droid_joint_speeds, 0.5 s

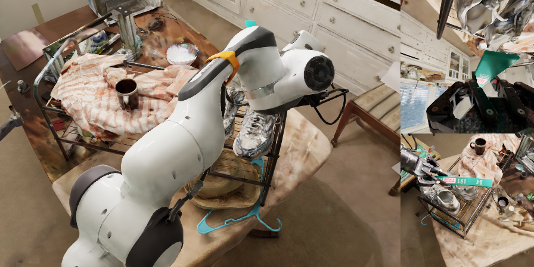R joints -9 2 -10 -96 49 125 -74, 702 -95 543, 66 44 -61, -57 82 -3, 33. Camera -111 -265 1245, 57 26 -78, 42 -91 0

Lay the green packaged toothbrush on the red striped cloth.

[0.20, -0.19, 0.33, -0.43, 0.04, 0.47, 0.13, 1.00]
